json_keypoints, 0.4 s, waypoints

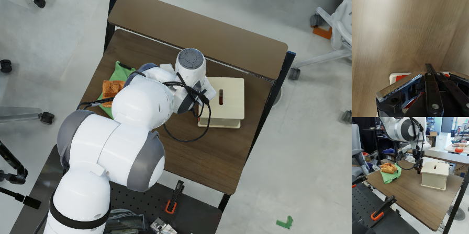R 645 -20 56, 2 -2 -100, 92 38 1, 0. Camera 173 -187 1412, 28 13 -95, 43 -90 0
{"arm": {"points": [643.0, -18.0, 176.2, 635.9, -23.6, 56.2, 654.4, -16.0, 56.4]}}

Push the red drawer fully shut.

{"arm": {"points": [646.9, -29.5, 176.2, 637.0, -32.4, 56.2, 655.4, -24.7, 56.2]}}
